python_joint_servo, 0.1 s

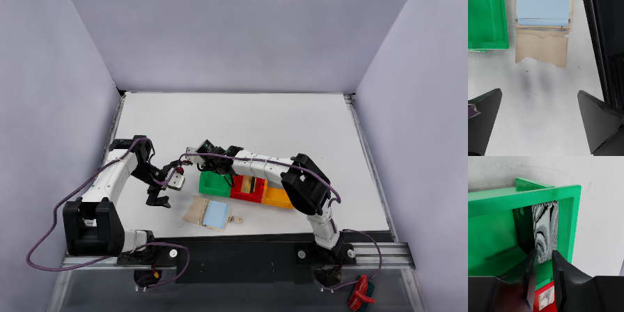R joints 56 120 90 -28 23 -34, 341 55 84, 59 20 -78, 81 -17 57, 16. L joints -1 77 57 -80 41 107, 179 217 136, -15 -65 -74, -97 23 -1, 90. Camera -169 17 957, 52 -1 -86, 0 -100 1
right.servo_j([0.973, 2.095, 1.570, -0.490, 0.394, -0.601])
right.gripper.move(0.016)
left.servo_j([-0.012, 1.346, 0.988, -1.400, 0.722, 1.859])
left.gripper.move(0.090)

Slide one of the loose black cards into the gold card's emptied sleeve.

right.servo_j([0.982, 2.095, 1.565, -0.480, 0.390, -0.601])
left.gripper.move(0.089)
